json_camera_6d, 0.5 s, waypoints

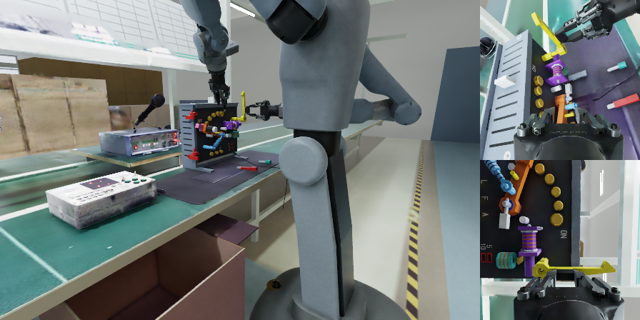R 34 -238 1205, -82 -12 55, -1 -97 -23, 28. L -76 -226 1036, 3 56 83, 67 60 -43, 34. Camera 309, 0 -97 -24
{"right": {"position": [0.034, -0.238, 1.205], "rotation": [-0.567, 0.197, -0.800, -0.012, -0.973, -0.231], "gripper": 0.028}, "left": {"position": [-0.076, -0.226, 1.036], "rotation": [0.738, -0.570, 0.362, 0.675, 0.599, -0.431], "gripper": 0.034}}

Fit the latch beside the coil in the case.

{"right": {"position": [0.030, -0.238, 1.206], "rotation": [-0.565, 0.195, -0.802, -0.008, -0.973, -0.231], "gripper": 0.000}, "left": {"position": [-0.077, -0.227, 1.036], "rotation": [0.737, -0.571, 0.362, 0.676, 0.599, -0.430], "gripper": 0.035}}
